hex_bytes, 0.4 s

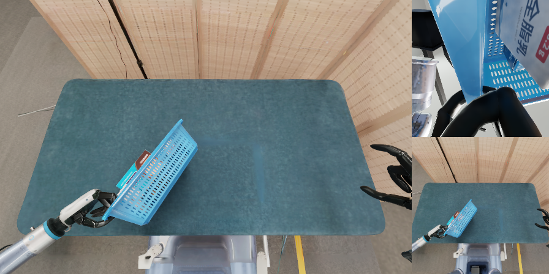R 378 398 84, -65 60 46, -14 -69 71, 100, tips -26 71 136, -32 156 134, -34 78 85, -46 79 69, -62 78 62. L -245 539 -14, 93 -18 -32, 32 1 95, 3, tips 15 99 103, 38 111 128, 37 79 83, 48 81 66, 63 82 57. Camera 733, 1 92 38, 100 -1 0

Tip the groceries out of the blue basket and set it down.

8008008008008008000008008008008008008008008008008008008008008008007A483D7BF81C4E5745FFF800800800800800800800800800800800800800800800
